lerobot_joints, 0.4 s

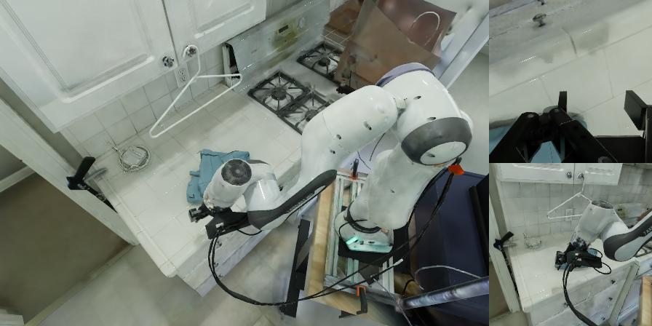R joints -5 0 24 -140 -14 161 81, 536 182 110, 35 4 -94, 70 65 29, 61. Camera 314 468 955, 15 -53 -84, -96 -27 0
{"j1.pos": -5.4, "j2.pos": 0.4, "j3.pos": 24.0, "j4.pos": -140.2, "j5.pos": -14.1, "j6.pos": 160.8, "j7.pos": 80.9, "grip.pos": 70}

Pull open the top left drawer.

{"j1.pos": 0.5, "j2.pos": 6.6, "j3.pos": 24.9, "j4.pos": -137.7, "j5.pos": -40.9, "j6.pos": 152.8, "j7.pos": 102.1, "grip.pos": 70}
